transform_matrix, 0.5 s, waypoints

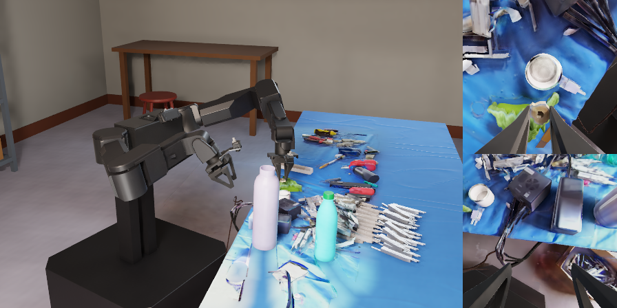R 551 -80 133, 54 28 -79, 46 -89 0, 67. L 608 163 73, 10 -13 -99, -72 -70 2, 22. Base. Camera 1449 -1362 798, -54 77 -34, 82 57 0
right matrix: 0.703 0.460 0.543 0.551 0.361 -0.888 0.284 -0.080 0.613 -0.004 -0.790 0.133; gripper: 0.067
left matrix: 0.689 -0.718 0.104 0.608 -0.706 -0.696 -0.131 0.163 0.166 0.017 -0.986 0.073; gripper: 0.022
base: 0.000 0.000 0.000

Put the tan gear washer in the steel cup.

right matrix: 0.712 0.452 0.537 0.552 0.353 -0.892 0.283 -0.081 0.607 -0.012 -0.795 0.133; gripper: 0.068
left matrix: 0.667 -0.738 0.103 0.608 -0.727 -0.675 -0.131 0.149 0.166 0.012 -0.986 0.071; gripper: 0.011
